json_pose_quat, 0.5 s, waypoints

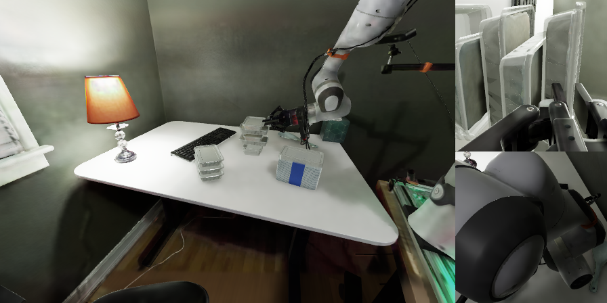R 560 -300 160, 93 22 -29, 28 7 96, 15. Camera 323 506 414, 43 -78 -45, -87 -48 0
{"arm": {"position": [0.560, -0.300, 0.160], "rotation": [0.370, 0.497, 0.629, 0.469], "gripper": 0.015}}

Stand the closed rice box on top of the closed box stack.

{"arm": {"position": [0.562, -0.300, 0.163], "rotation": [0.371, 0.496, 0.628, 0.471], "gripper": 0.013}}
